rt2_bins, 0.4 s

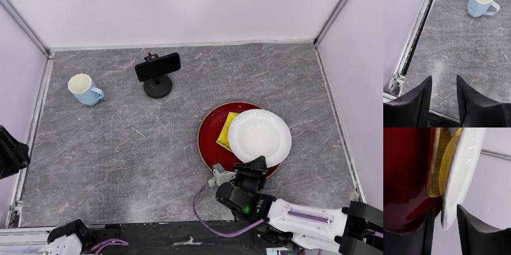R 216 -240 59, 89 -20 -41, 41 -6 91, 30. L 202 381 305, 76 29 -59, 35 -94 -1, 33. Camera 11 -26 848, 39 0 -92, -3 -100 -1

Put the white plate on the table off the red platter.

0 128 128 128 127 128 129 255 128 128 128 128 128 128 158
